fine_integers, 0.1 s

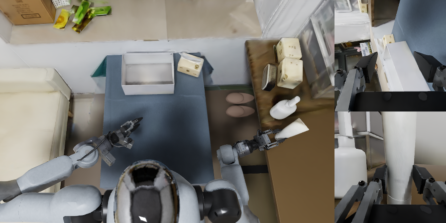R 283 -623 183, 26 -94 24, -96 -26 2, 39. L 364 73 195, 59 -71 -37, -20 31 -93, 64. Camera 24 -37 1258, 34 -2 -94, -4 -100 1
28285,-62338,18264,12058,-9004,15158,3920,36387,7260,19499,-7358,21908,-14602,6435

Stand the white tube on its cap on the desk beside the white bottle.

28067,-62554,17613,11995,-9084,15103,0,36399,7257,19514,-7360,21914,-14606,6442
